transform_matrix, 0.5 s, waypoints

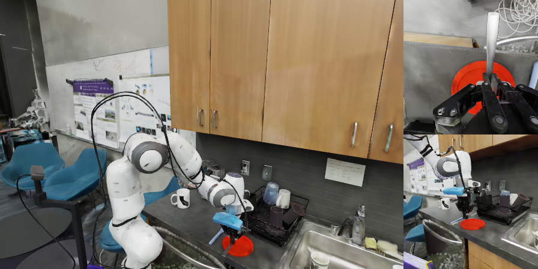R 310 -324 71, 0 -1 -100, 28 96 -1, 12. Camera -590 -442 794, 93 29 -22, 29 -96 0
matrix: -0.961 0.277 -0.003 0.310 0.277 0.961 -0.013 -0.324 0.000 -0.014 -1.000 0.071; gripper: 0.012

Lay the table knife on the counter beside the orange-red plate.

matrix: -0.959 0.283 -0.004 0.300 0.283 0.959 -0.002 -0.434 0.003 -0.003 -1.000 0.055; gripper: 0.000
